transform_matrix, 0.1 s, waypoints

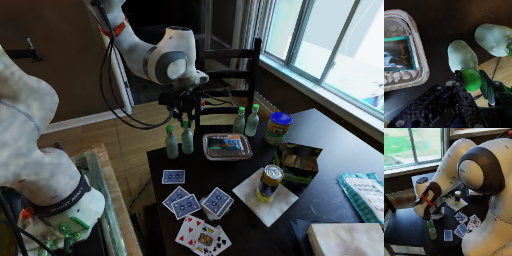R 427 103 155, 0 0 -100, -74 67 0, 26. Camera 161 -405 629, 38 66 -65, 85 -52 -3
matrix: -0.674 -0.738 -0.001 0.427 -0.738 0.674 -0.001 0.103 0.001 0.000 -1.000 0.155; gripper: 0.026

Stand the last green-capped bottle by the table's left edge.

matrix: -0.665 -0.747 -0.001 0.426 -0.747 0.665 0.003 0.104 -0.002 0.003 -1.000 0.155; gripper: 0.000
